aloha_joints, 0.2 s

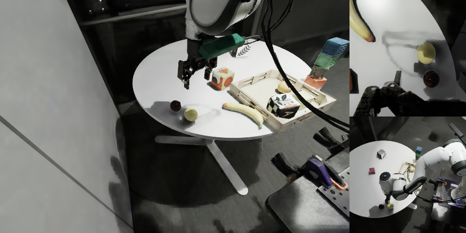R joints 23 25 2 -110 2 137 15, 573 266 170, 1 3 -100, -15 99 3, 86. Camera 139 529 521, 66 -25 -71, -43 -90 -7
[0.393, 0.442, 0.038, -1.919, 0.037, 2.383, 0.269, 1.00]

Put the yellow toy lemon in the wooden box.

[0.437, 0.572, 0.023, -1.852, 0.014, 2.427, 0.305, 1.00]
